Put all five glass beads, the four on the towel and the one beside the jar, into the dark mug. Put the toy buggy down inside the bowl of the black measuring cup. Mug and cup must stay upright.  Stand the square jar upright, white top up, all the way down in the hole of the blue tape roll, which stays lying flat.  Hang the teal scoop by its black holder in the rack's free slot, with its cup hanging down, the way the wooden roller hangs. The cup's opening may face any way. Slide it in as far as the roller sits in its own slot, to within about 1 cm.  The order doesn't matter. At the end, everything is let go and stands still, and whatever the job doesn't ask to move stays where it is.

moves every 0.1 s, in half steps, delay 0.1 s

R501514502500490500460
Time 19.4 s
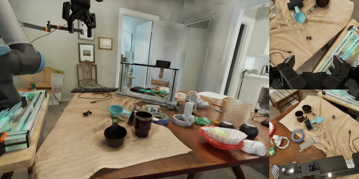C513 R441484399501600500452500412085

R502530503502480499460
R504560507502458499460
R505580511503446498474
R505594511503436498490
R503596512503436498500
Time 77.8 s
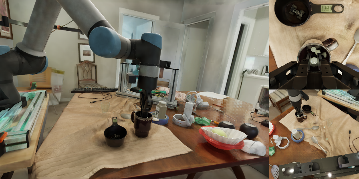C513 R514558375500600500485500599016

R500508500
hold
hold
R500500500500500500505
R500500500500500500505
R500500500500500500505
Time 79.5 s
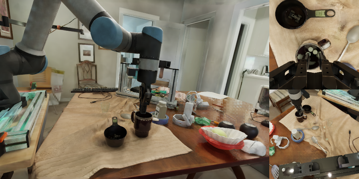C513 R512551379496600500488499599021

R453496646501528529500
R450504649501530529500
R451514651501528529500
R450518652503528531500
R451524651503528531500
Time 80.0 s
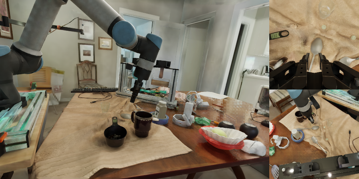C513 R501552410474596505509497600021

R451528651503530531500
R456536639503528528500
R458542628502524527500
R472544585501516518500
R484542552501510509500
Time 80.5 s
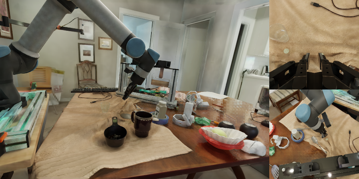C513 R489561443453587515530500595021

R497524518
R499510510
hold
hold
hold
hold
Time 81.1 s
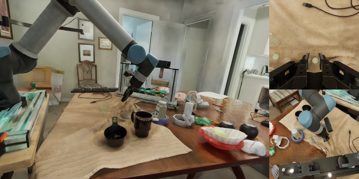C513 R489564445453587516532500595021

hold
hold
R499518503
R499538503
R498540501
R497528499
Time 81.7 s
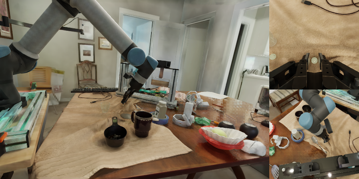C513 R489568446453587516532500595021

R496512493
R493506488
R492502484
R494498483
R495498480
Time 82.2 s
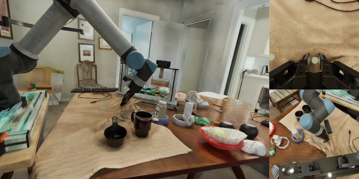C513 R488571444452586516532500595021

R495496480
R496498486
R498496492
R500496496
R500496496
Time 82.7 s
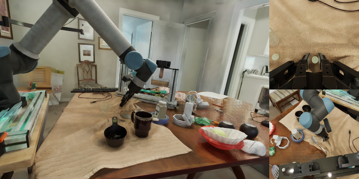C513 R487571442452586516532500595021

R500498496
R500496496
R501498497
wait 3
R499500503
R500500507498500501500
R500502507
R500504504
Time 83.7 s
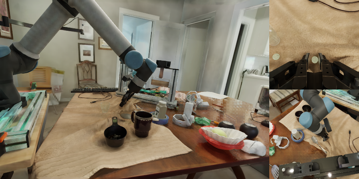C513 R487571442452587516532500595021

R498504501
R498504501
R498504501
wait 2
R501502502500500500495
R501502502500500500495
R501500502500500500495
R498496497
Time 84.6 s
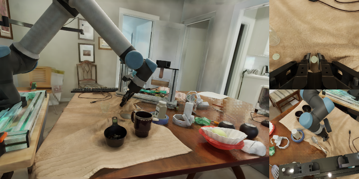C513 R487571442452587515532501595017

R498482501
R499462498
R501440502
R503428501
R503434501
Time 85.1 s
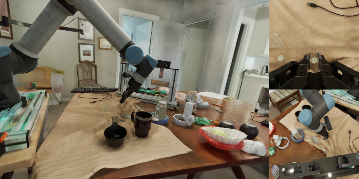C513 R487562442452586515532501595016

R503450501
R503474501
R503486501
R503494501
R503494501
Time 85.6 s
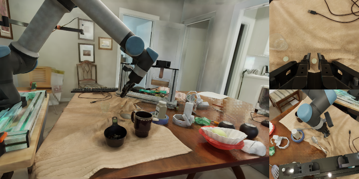C513 R487557442452586515532501595016

R503496501
hold
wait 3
R497502499500506500505
R496504498500512500505
R495520496500516500505
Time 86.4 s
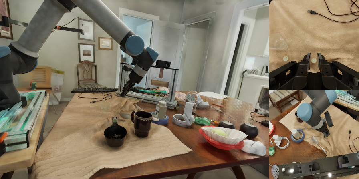C513 R487556442453587517535500594021

R497534495500516500500
R496542498500512500500
R496538498501506502500
R497526499
R496514498
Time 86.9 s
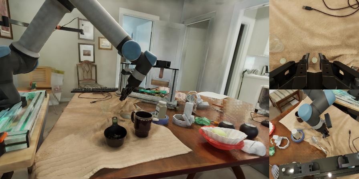C513 R487562441455587521541499591021

R497508499
R497508499
R497506499
R497506499
R497504499
R497504499
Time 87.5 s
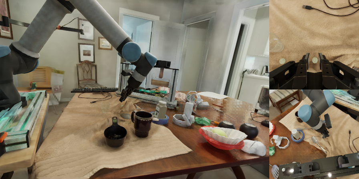C513 R486563441454586521541500591021

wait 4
R499518503
R499534503497502499500
R499538503
R498528501
R496516498
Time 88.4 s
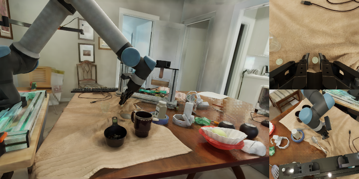C513 R486568441455587521542501591021

R494510494
R494504490
R493502488
R497498490
R500496496
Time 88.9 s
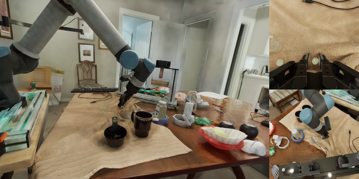C513 R485571440454587521543501590021

hold
hold
hold
hold
hold
hold
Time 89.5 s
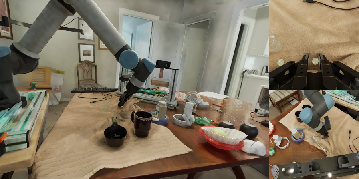C513 R485570439454587520542501591021

hold
R504500502502498499500
R507500503
R507502503
R504506502
R502506503
R502506503
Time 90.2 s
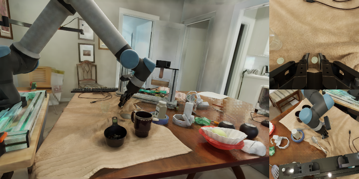C513 R486570439455587521541500591021

R501504502
R499504503
R499504503
R501504502
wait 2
R501500502500500500495
R501500502500500500495
R501500502500500500495
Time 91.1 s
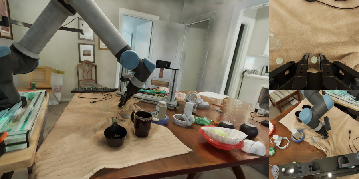C513 R486571440455587521541500591019

R498500501
R500482500
R500466500
R500440500
R500428500
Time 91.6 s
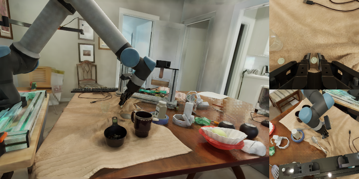C513 R486567440454587521541500591016

R503434501
R503450501
R503474501
R500484500
R502494499
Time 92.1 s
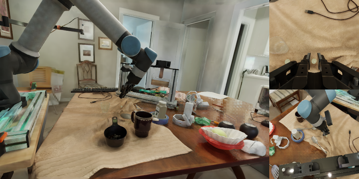C513 R486557440454587521541500591016

R500494500
R500494500
R500496500
hold
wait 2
R500518500501500502513
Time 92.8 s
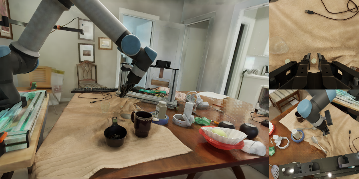C513 R486556440455587521541500591016

R500536500501500502513
R500548500501500502512
R499546498
R499530498
R497516499
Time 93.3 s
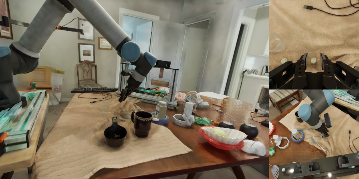C513 R486563440454586521541500591029

R497506499
R497504499
R499504498
R499504498
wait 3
R500510500501500506500
R500518500506500513500
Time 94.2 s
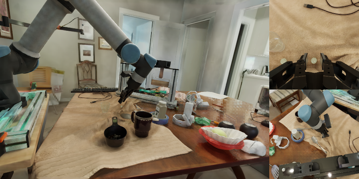C513 R486565440454586521541500591029

R502526499509500518500
R503528498509500518500
R503524498506500513500
R503518501501500506500
R503508501
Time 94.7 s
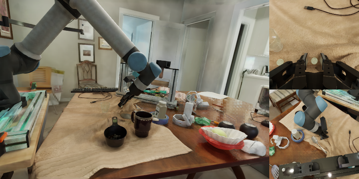C513 R486570439444579525541500591029

R503504501
hold
hold
R502498499500500500487
R502498499500500500487
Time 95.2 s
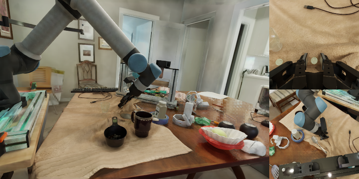C513 R486571440444579525541500591028

R502498499500500500488
hold
R501482502
R500466500
R500442500
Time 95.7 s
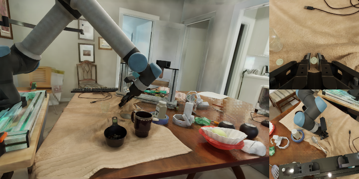C513 R486569439443579525541500591016

R503428501
R503434501
R503448501
R501472502
R503484501
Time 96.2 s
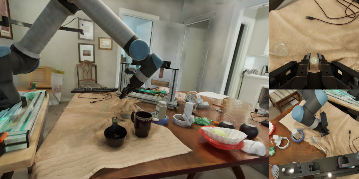C513 R486558439443578525541501591016

R503494501
R503494501
hold
hold
hold
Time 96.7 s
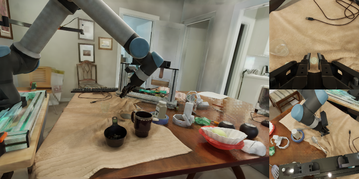C513 R486556439444579525541500591016

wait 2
R506496480499498494500
R516492460497498488500
R535486418493494476500
R546482390491490470500
R554478369488488465500
R553478367488488465500
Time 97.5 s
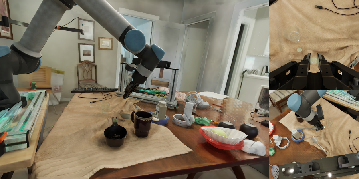C513 R494553421458589518536498593016

R553478367487488463500
R552478366487488463500
R552480366487488463500
R555484366488488465500
R549494377489488467500
